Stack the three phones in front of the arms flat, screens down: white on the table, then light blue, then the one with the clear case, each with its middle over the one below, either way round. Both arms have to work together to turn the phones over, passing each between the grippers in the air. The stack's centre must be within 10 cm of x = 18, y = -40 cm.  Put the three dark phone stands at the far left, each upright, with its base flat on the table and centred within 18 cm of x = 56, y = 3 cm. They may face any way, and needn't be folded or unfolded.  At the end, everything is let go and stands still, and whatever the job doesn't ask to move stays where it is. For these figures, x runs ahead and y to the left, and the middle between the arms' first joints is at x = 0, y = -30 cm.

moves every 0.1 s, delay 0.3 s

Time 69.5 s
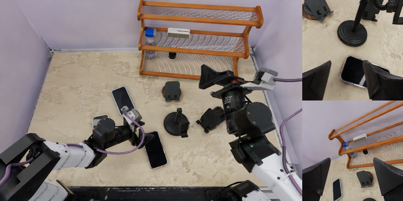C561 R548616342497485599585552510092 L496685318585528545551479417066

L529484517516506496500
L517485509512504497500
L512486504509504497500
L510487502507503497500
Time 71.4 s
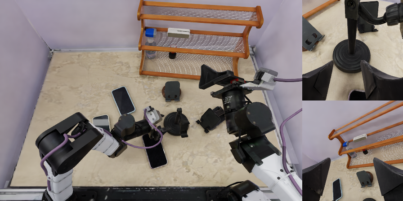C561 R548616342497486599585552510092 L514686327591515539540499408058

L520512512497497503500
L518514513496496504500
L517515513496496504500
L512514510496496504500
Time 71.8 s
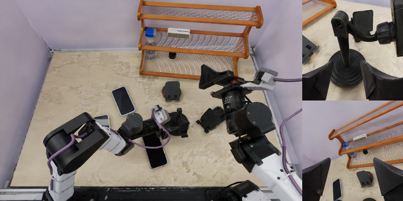C561 R548616342497486599585552510092 L522684327592511536537501407058

L508513508496497503500
L501512505496497503500
L499510504496497503500
L497509503496497503500
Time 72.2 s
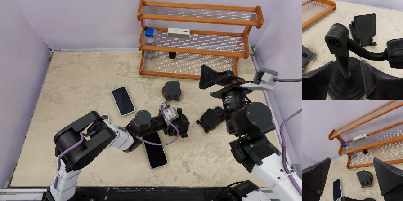C561 R548616342497486599585552510092 L529685330592512537537501407058

L497508503497497503500
L497507503497497502500
L497507503497497502500
L498506503497497502500
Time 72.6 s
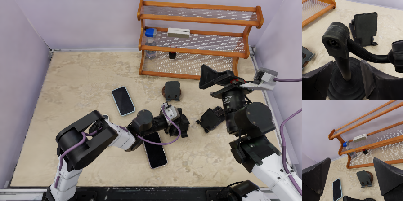C561 R548616342497486599585552510092 L529686331592513537537501407058

L498505502498498501500
L499503501
hold
hold
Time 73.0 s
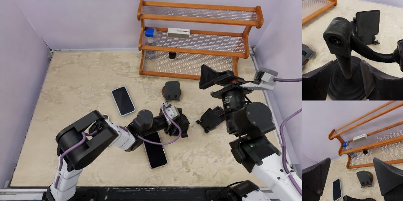C561 R548616342497486599585552510092 L529688332591515539539500408058

hold
hold
hold
L500499499500500500460
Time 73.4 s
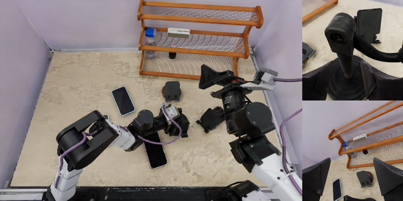C561 R548616342497486599585552510092 L529688332591515539540499408058

L500499500500500500460
L500499500500500500460
L500499500500500500481
L500499499500501500485
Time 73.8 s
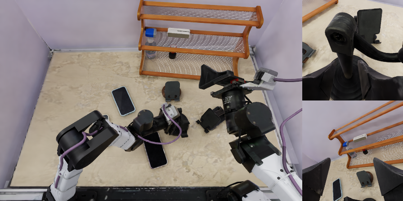C561 R548616342497486599585552510092 L529688332591515539540499408033

L500499499500501500485
L500499499500501500485
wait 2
L500494500
L500489500
L493476504500498500490
L486463508500496500490
L466456521501490500490
L449449534503484497490
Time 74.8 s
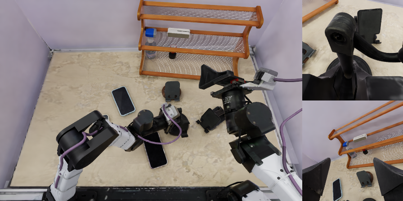C561 R548616342497486599585552510092 L528688332591516539540499408016

L433447550506479495490
L425447559508476493490
L424451559509476493490
L426455555510477493490
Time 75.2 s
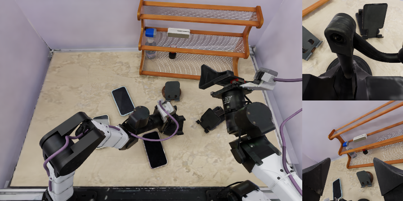C561 R548616342497486599585552510092 L519686334586525544546496411016

R501501500499498501500 L427458553510478494490
R502502499497496503500 L427458552511478494490
R505503499494491506500 L426457552511478494490
R505502497493487509500 L425456552512478495490
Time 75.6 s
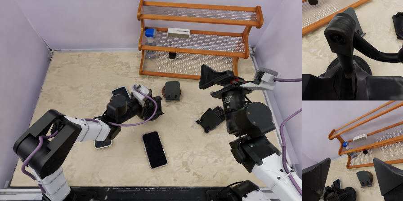C561 R548616342497486599585552510092 L494682350572526564567497426016

R504499495492483511500 L424456553513478495490
R499496494491480513500 L425455555514478496490
R495494493491477514500 L428453557515479496490
R494494492490475515500 L430454559515479497490
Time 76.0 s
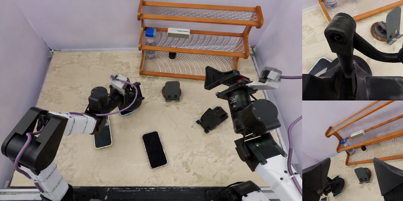C561 R552620343495493600582556508092 L470683364555528578582496443016

R493496491490474516500 L428463558514479498490
R492497491489473516500 L425472557511478499490
R491498491489473515500 L422476556510478499490
R491496491490473515500 L419475557510477500490
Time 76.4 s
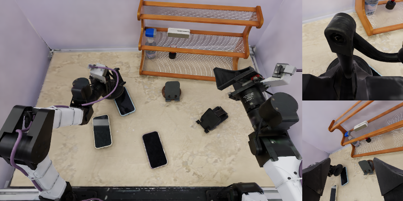C561 R557621343481501598573567513092 L448679378537525589593498462016

R492493491492475514500 L418474556512477500490
R493492490493476513500 L417474556512476501490
R493491491495481510500 L423481552512477501490
R493489492497484507500 L428487547511478501490
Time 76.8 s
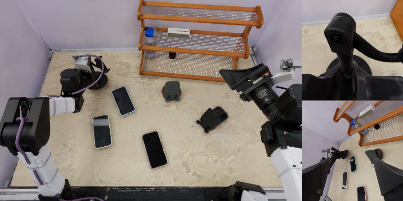C561 R559624342463509592558580516092 L425681392517526595599498483016

R492488493500489504500 L447493535511484501490
R493488495501493502500 L463496525511488501490
R496489497502496501500 L478493516511493502490
R497489499502497500500 L485495511510495502490
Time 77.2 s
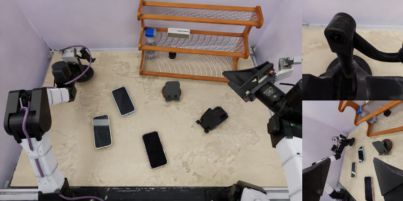C561 R559625341448511585547587517092 L404687406497526597600499504016

R498489499502498500500 L487497507508496502490
R499491500 L488499505506496501490
R500495500 L488499503504496501490
L488499502503496501490
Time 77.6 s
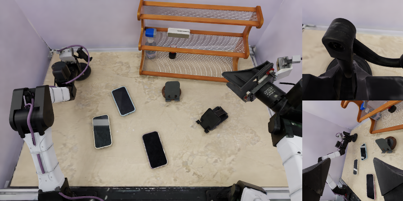C561 R558624340444510583545587519092 L399688410492520598600499509016

L489499502503496501490
L489499502503496501490
L489499502503496501490
L490499501502497501490
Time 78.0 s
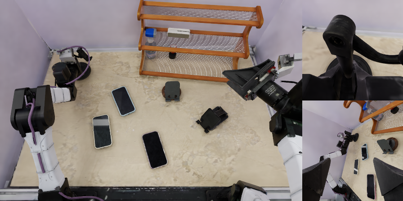C561 R557622340443509582545587521092 L399688411491518598600500509016

L491500501
L492500500
L493500500
L494500499
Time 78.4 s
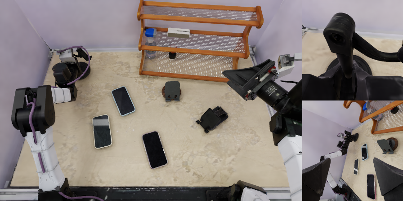C561 R557622340444509582545587521092 L399688411490516598599500510016

L496500499
hold
hold
hold
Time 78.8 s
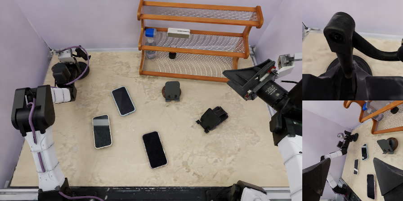C561 R557622340444509582545587521092 L397688411488515598599500512016

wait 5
L501500499499500500540
L502500500499500500540
L502500500499500500538
L503498500500501500505
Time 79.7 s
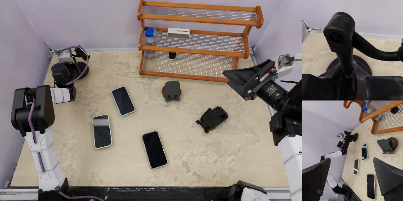C561 R557622340444509582545587521092 L396688411488515598599500512018

L504496501
L504496501
L504496501
L504496501
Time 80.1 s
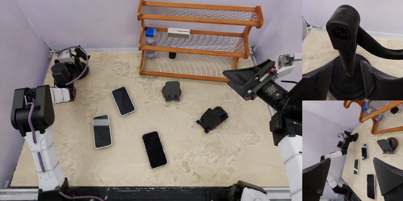C561 R557622340444509582545587521092 L395689411487517598599500513057

L504496501
L504496501
L504494495
L503492488
L506487472
L510479459
L523466452503501500500
L535460450502501500500
L553460456501502500506
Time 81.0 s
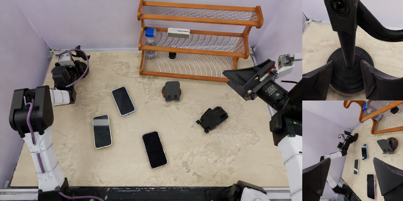C561 R557622340444509582545587521092 L396692405487521597599500513057

L564465460499502500506
L570475463496500499508
L570488460491498498500
L570495460488496498506
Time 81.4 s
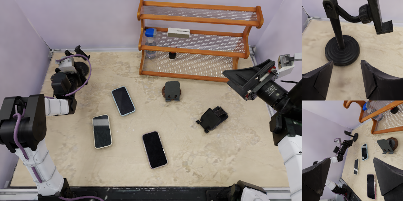C561 R557622340444509582545587521092 L408681390490521597600501510061

L569498460487495498500
L567500461486494498506
L566501462486493499500
L566497467487493499506
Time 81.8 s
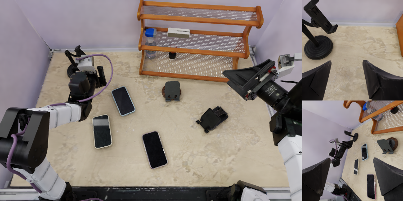C561 R557622340444509582545587521092 L435671381496523597600502503068

L566494469488493499500
L566494469488493499506
L565498470488492500500
L566506471486492501506
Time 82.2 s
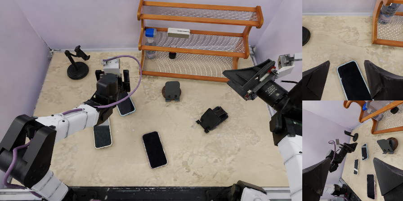C561 R557622340444509582545587521092 L461668371499533594600501500075

L566518471485493504500
L563526472484493505505
L559527474485493506500
L555532482486493506506
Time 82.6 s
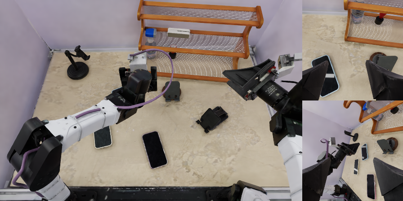C561 R557622340444509582545587521092 L489658364502538593600496499081

L552538488486494506500
L533550498487494507506
L515559505487495508500
L497554505489495508500
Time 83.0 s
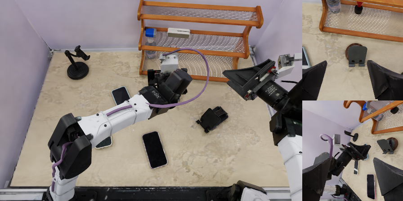C561 R557622340444509582545587521092 L514659359504547588600494499087

L492541503491497506500
L491525502494497504500
L491515503497497502500
L493513502498497502500
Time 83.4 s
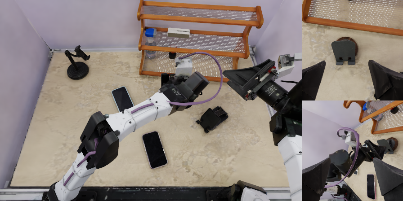C561 R557622340444509582545587521092 L524671360501555583600498500092

L494515501497497502500
L494515500497497502500
L494515500497497502500
L494515500498497502500
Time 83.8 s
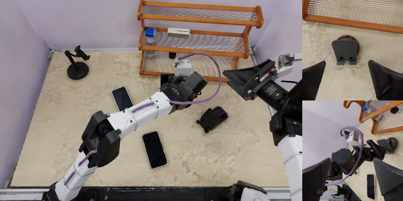C561 R557622340444509582545587521092 L523673361500556583600499500092

L495512501498498502500
L496506501
L498501500
L499498500
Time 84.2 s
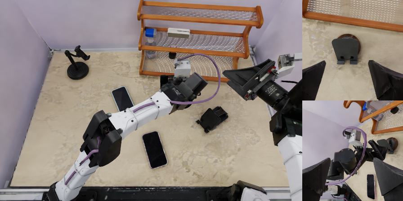C561 R557622340444509582545587521092 L522675361498558581600500502092

L501497500
L501497501
L501497501
L501497501
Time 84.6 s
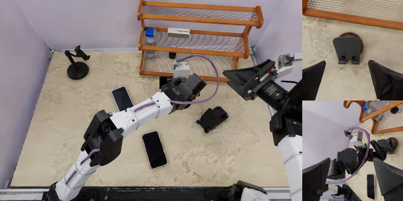C561 R557622340444509582545587521092 L521677361497559581600501503092

L500497500
L500498500
L500498500
L500498500
L500498500
L500498500
L500498500
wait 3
L499499504
L498501509
L497502512501501500500
L496504516
L497506514
L499508511
L502513510
L503517511498503501500
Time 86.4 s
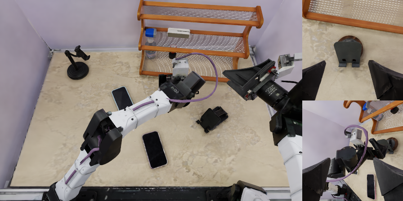C561 R557622340444509582545587521092 L520676363497558582600500504092

L503521513498503501500
L502522514498502500500
L503520514498502500500
L505519514498503499500
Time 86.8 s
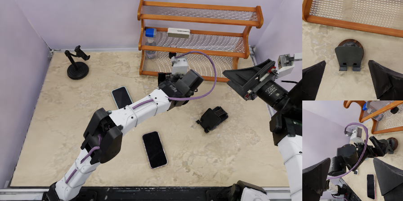C561 R557622340444509582545587521092 L520677366497557582600501504092

L506518514498503499500
L505520513498503499500
L504518511498503499500
L504516508498503500500
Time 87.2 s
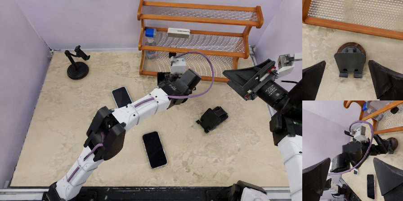C561 R557622340444509582545587521092 L519681370495557582600501505092

L505512505498504499500
L506510504498504499500
L505509503498503499500
L504510502497503500500
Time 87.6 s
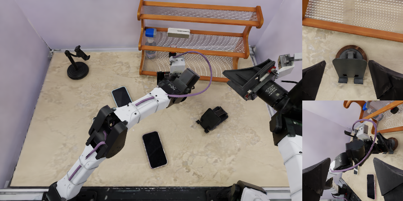C561 R557622340444509582545587521092 L519684372495557582600501505092

L503510502497503500500
L503511502497503500500
L501511500497502501500
L501508500
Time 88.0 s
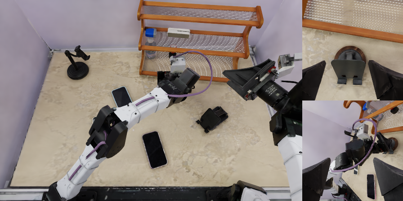C561 R557622340444509582545587521092 L520683373497556583600500504092

L501503499
hold
L499498499
L499498499
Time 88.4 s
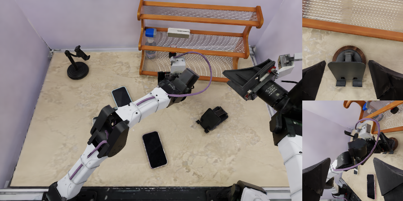C561 R557622340444509582545587521092 L520686374498558581600501502092

L499498499
L499498499
L500498499
L500498500
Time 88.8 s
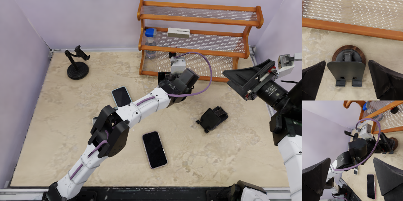C561 R557622340444509582545587521092 L520687373498559581600501502092

L500498500
L500497500
L501497500
L500498500
L500497500
L501498500
L500498500
L500498500
L500498500
L500498500501500499460
L500498501500500499460
L500498501500500499462
L501498500500500499476
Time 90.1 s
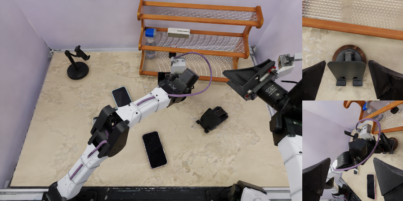C561 R557622340444509582545587521092 L520687373498559581600501502086

L501498500500500499476
L501498500500500499476
L501498500
hold
